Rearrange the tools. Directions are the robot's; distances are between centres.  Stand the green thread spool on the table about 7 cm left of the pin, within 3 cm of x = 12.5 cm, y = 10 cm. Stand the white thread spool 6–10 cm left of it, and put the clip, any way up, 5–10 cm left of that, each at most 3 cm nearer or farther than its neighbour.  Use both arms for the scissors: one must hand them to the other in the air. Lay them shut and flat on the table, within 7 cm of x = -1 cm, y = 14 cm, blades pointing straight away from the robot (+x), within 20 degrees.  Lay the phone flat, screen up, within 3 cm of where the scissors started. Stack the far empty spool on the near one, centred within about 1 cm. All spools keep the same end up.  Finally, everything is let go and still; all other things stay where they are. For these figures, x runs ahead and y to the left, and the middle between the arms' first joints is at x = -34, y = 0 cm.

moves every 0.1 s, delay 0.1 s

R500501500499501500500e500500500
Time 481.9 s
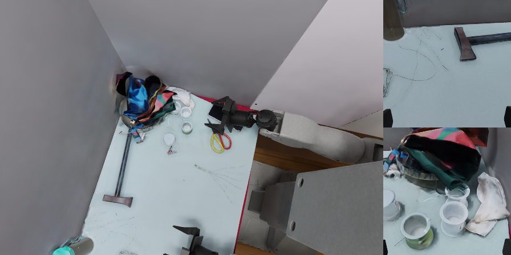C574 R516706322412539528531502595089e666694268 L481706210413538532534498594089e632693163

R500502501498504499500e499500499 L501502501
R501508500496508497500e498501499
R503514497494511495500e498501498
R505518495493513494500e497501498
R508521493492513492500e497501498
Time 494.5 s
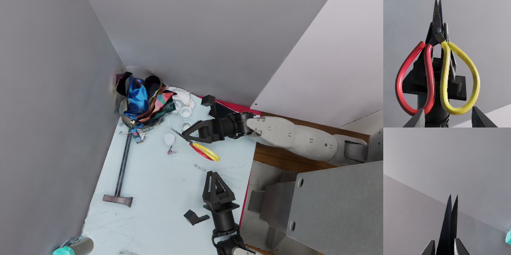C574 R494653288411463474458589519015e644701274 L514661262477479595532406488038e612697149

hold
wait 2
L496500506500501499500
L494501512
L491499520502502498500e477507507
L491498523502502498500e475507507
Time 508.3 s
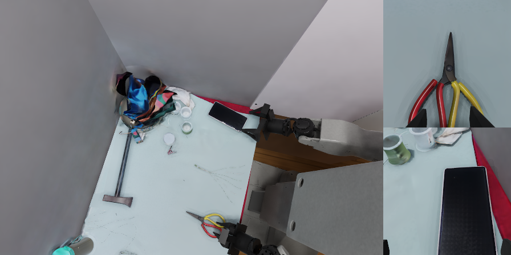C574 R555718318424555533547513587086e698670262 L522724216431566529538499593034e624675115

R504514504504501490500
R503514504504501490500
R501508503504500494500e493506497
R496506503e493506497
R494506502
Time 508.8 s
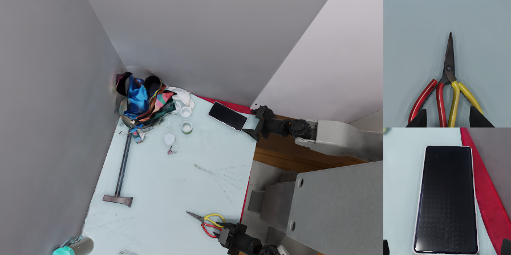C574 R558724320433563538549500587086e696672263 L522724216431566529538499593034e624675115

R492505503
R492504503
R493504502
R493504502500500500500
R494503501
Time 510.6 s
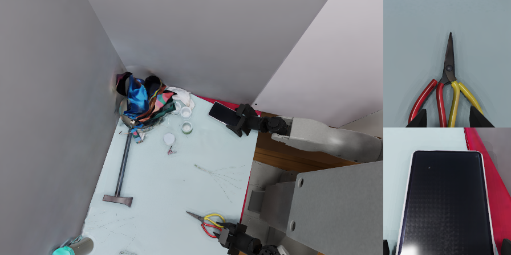C574 R544738328434564539550499586086e681685268 L522724216431566529538499593034e624675115

R495502503500500501460
R499501500500500501460
R500500500500500500460
R500500500500500500460
R499500500500500500460
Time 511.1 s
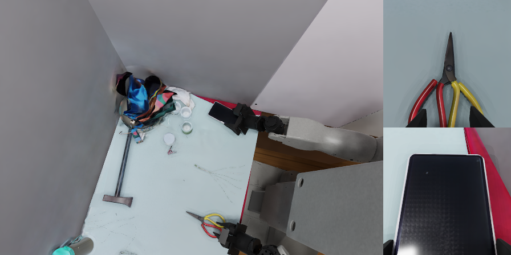C574 R542739330434563540551499586077e679687269 L522724216431566529538499593034e624675115

R500492500
R500485500
R500482499
R499477501
R500484502
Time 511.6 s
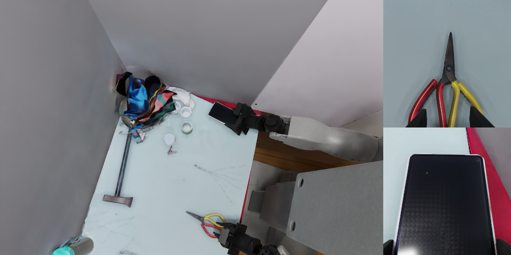C574 R542736329434565539550499587077e679687269 L522724216431566529538499593034e624675115

R500492502
R500498501
R500498502
R500498501
R500498501
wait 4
R496499494
R492499488
R486499476500499501490
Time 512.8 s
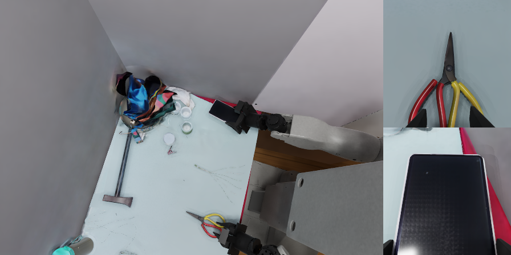C574 R542733329435564540551498586077e679687268 L522724216431566529538499593034e624675115

R481498467
R483498474
R484499478
R484501479e491505499
R484501477e491505502
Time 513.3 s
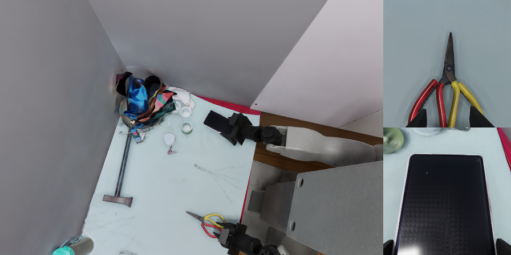C574 R535733316434564540551498586077e675688263 L522724216431566529538499593034e624675115

R486500480
R492505492
R496510498
R496512497
R497510498e499502508
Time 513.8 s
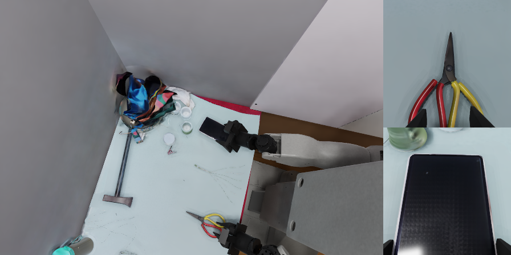C574 R531736310434564539550499587077e673689263 L522724216431566529538499593034e624675115

R496507497e499502510
R496504497
R498505500
R498506499
R498507498
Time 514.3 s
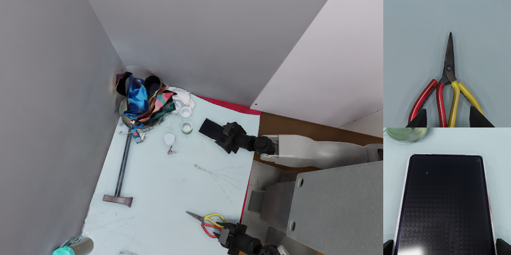C574 R531739310434564539550499586077e673690265 L522724216431566529538499593034e624675115

R498505498500499500514
R498503498500499500514
R498502498500499500513
R499502497
R499502497
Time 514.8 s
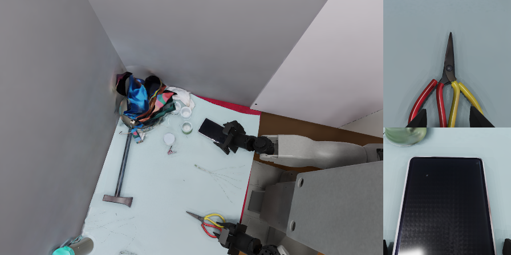C574 R530739310433563540551499586089e672690265 L522724216431566529538499593034e624675115

R500502498
hold
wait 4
R503493498 L494501506502503499500
R506486496 L489501512505506498500
R511476494 L481501520507510498508
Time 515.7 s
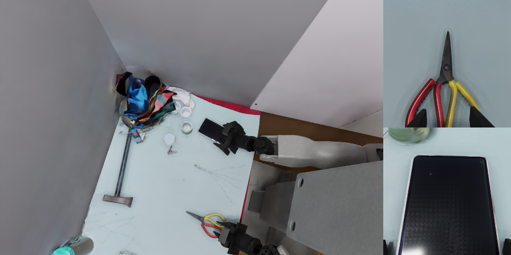C574 R530738309433563539550499587089e673690265 L522725218433567532540496592034e622676115

R514469493499501499500 L473500521506511500508
R512475494 L477500516504509501505
R507483496e509495503 L478499519504509501507
R505487497e507497506 L478501526505511500507
R505489498 L476503528505511500500
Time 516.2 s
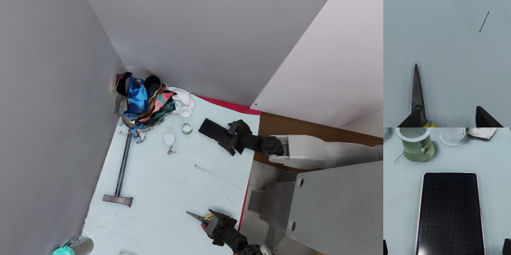C574 R533726306433563539550500586089e677687264 L514725229442564550555486582045e609680115

R505494500 L470498527504510502505
R503498500 L472498528503510503505
R503501500 L474499531503510503500
R502501500 L481499520501506502500
R502501500 L480498519500505503500
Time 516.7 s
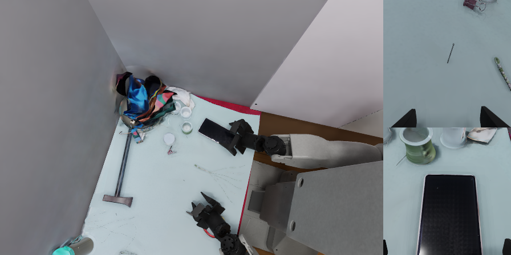C574 R534723306433563539550499587089e678687265 L504726244451559564569481570051e593686120

R502502501e503500507 L481497527501507504500
R502501500e503500508 L480500534501509504500
L479496522500505504500e480510518
L479494521499503505505e482510520
L483497528499504506505
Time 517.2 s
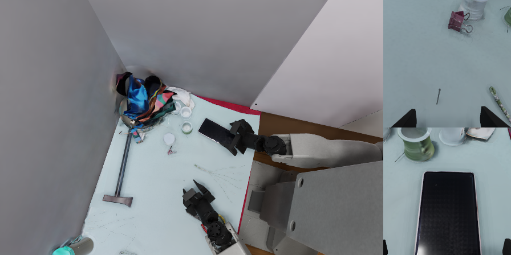C574 R535724306433563539550499587089e679687267 L496725255455556569577486562052e581691128

L485501536499507505500
L483496524499504504500
L479493519499502505500
L484497521498502506500
L488502523498503505500
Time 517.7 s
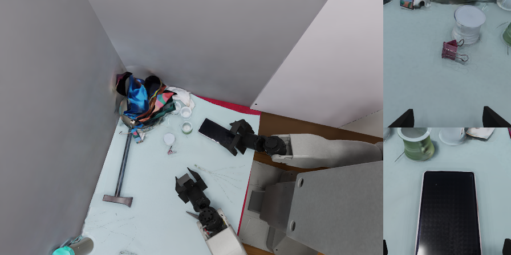C574 R535724306433564539550499586089e679687267 L490724267456554571582493556055e572694137

Re501500507 L490499521499503504500
Re501500508 L488497516499502503500
L490497509
L492500507
L495504507
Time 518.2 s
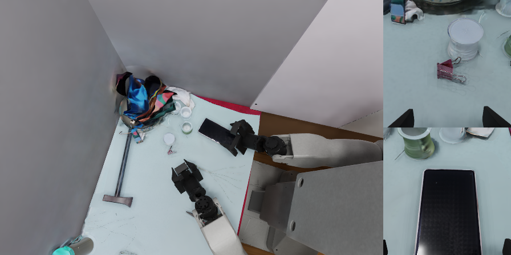C574 R535724306434564539550499587089e679687268 L487724275455554571584498554055e567696143

L496506506
L495503507
L494502507
L494502507
Re501500507 L495501505
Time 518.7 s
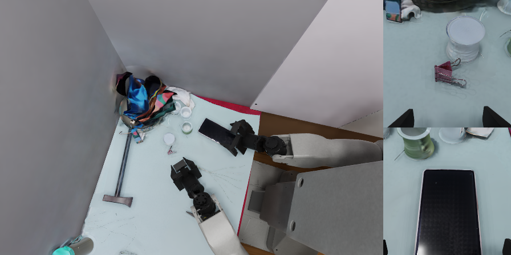C574 R535724306434564539550499586089e679687268 L486727277456555571584498554055e566696146

Re501500507 L496499503
L497499501
L498499501
L498499501
L498499501
hold
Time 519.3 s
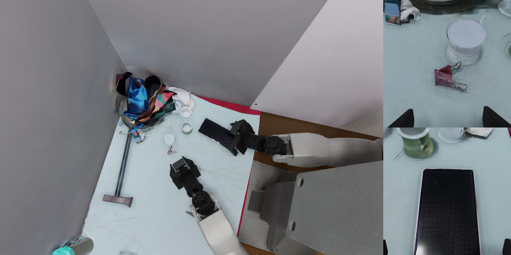C574 R535724306434564539550499586089e680686270 L485727279456554571584498554055e565697147

hold
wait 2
L498504505500500501500
L496507509
L491514518
L487517526
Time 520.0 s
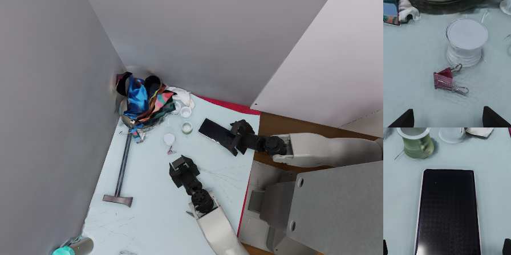C574 R535724306434564539550499586089e680687270 L484730281455554571584499554055e564697150

L489511519500500501500
L491507517
L490509517
L489512515
L492507515
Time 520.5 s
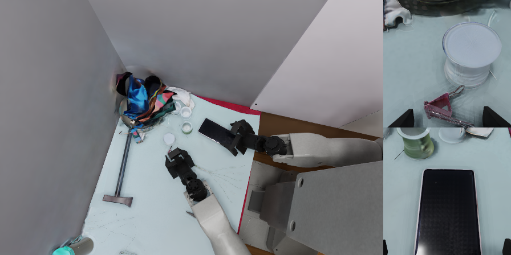C574 R535724306434564539550499586089e680687270 L479737290455554571584500554055e561698159

L495503508500500500460
L497500503500500500460
L499500499500500500460
L500501499500500500464
L500501499500500500464
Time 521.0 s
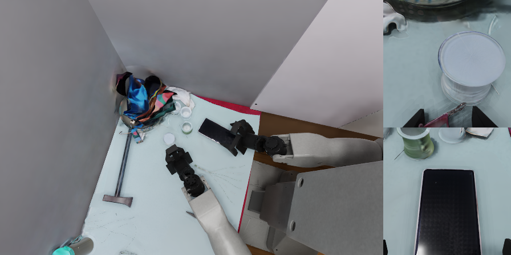C574 R535724306434564539550499586089e680687270 L477738293455554571585500553038e559698163

L499501499500500500464
L500493498
L501486497
L503474496
L502465495
L501469495
L502478496
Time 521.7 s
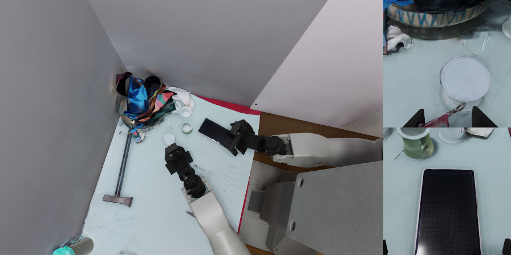C574 R535724306434564539550499586089e680687270 L477727293455553572585500553038e558698161

L503491497
L502499497
L501502497
L502502498
L502502499
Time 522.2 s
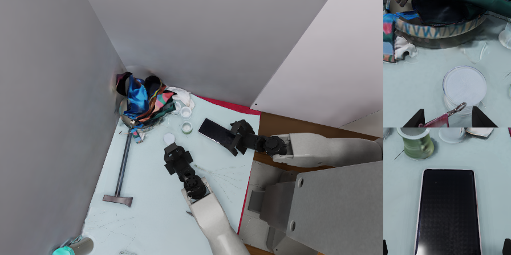C574 R535724306434564539550499586089e680687270 L478723292455553572585500553038e558698160

hold
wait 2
L499499489500497500490
L499498478500494500490
L499500467500492500490
L501504462499492499490
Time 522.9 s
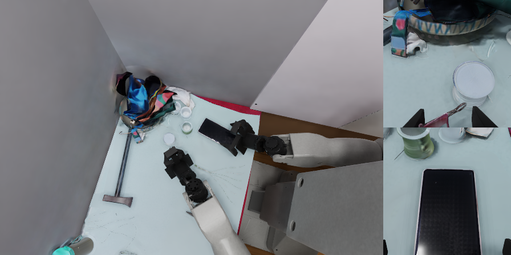C574 R535724306434564539550499586089e680687270 L477722286451552569582500558038e561698157

L502504467499493499490
L501502467500493499490
L500500466500492500490
L500500462500491500490
L502503476500495499490
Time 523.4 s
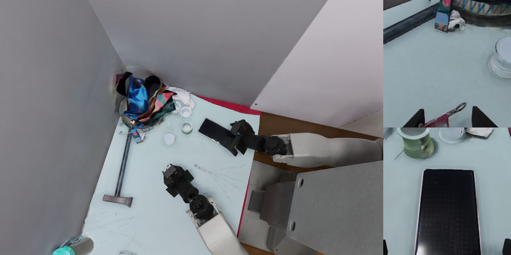C574 R535724306434564539550499586089e680687270 L476722269441553561572500569038e571698148

L503503477500495499490
L500500471500493500490
L497497463501491501490
L501503476500495500490
L503505477500495499490
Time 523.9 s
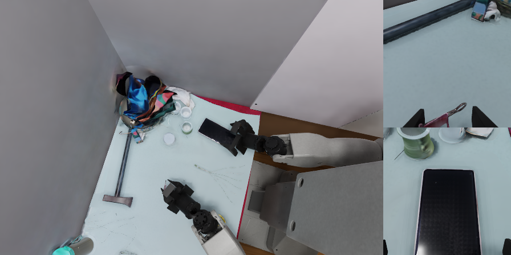C574 R535724306434564539550499586089e680687270 L474721254434553553563500578038e579697141

L501501472500493500490
L497498463500491501490
L500503476500495500490
L502504477500495499490
L500501471501493500490
